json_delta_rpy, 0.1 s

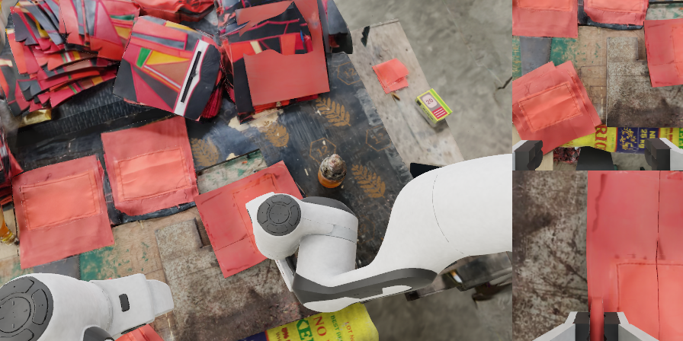R 396 -16 72, -2 -3 -100, 99 13 -2, 9. L 327 283 302, 0 -1 -100, 3 -100 1, 78. Camera 252 76 987, 34 -11 -93, -29 -96 0

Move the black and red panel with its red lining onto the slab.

{"right": {"position": {"x": -10.4, "y": 3.5, "z": -0.7}, "rotation": {"roll": 0.1, "pitch": 0.0, "yaw": -0.8}, "grip": 0.00}}
